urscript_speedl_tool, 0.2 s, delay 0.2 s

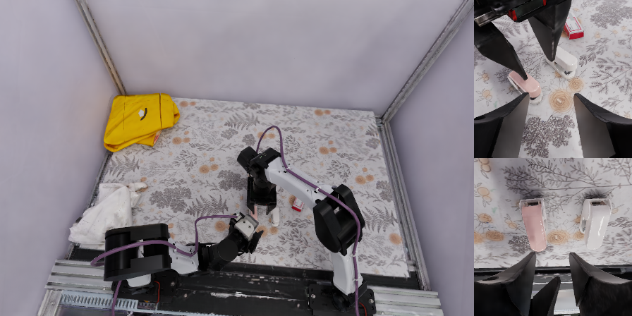R 94 915 348, 3 100 -3, 100 -3 -5, 42. L 72 910 289, 67 21 71, 73 -3 -68, 54. Camera 987, 1 86 52, 100 -2 0

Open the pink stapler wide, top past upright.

speedl(in_tool([0.002, -0.002, 0.003, 0.02, 0.00, 0.00]), a=5) # right
rq_move(137) # right
speedl(in_tool([-0.068, 0.023, -0.013, 0.60, -0.03, -0.14]), a=5) # left
rq_move(107) # left
